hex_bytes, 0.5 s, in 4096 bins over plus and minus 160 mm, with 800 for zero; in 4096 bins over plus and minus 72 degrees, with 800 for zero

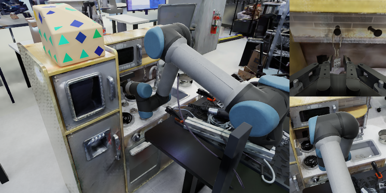R -173 566 1053, -63 29 73, 76 -1 66, 26. Camera 703, 0 52 85, 100 0 0

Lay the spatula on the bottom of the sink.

7FE80182B7F580B800B2D
